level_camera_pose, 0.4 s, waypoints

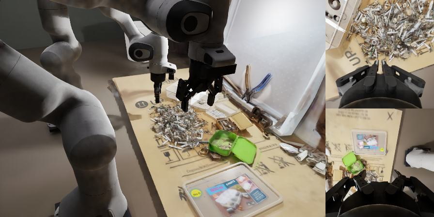R 108 345 570, -3 100 -1, -90 -3 -44, 85. L -27 551 984, -3 100 -1, -5 -1 -100, 11. Camera 647, 0 53 85, 100 0 0
R527586392497600499410497456085 L493638496497600499495499400011

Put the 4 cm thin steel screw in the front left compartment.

L489643491500600500499500400011
